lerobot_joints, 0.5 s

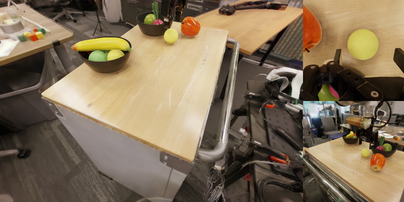R joints -6 15 -10 -112 4 127 -8, 582 -159 76, -1 0 -100, 19 98 0, 82. Camera 407 443 300, 27 -62 -73, -91 -40 0
{"j1.pos": -6.4, "j2.pos": 15.2, "j3.pos": -9.6, "j4.pos": -111.6, "j5.pos": 3.9, "j6.pos": 126.6, "j7.pos": -7.8, "grip.pos": 94}

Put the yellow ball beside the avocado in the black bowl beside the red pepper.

{"j1.pos": -6.7, "j2.pos": 18.2, "j3.pos": -9.5, "j4.pos": -112.8, "j5.pos": 4.6, "j6.pos": 130.7, "j7.pos": -8.4, "grip.pos": 95}
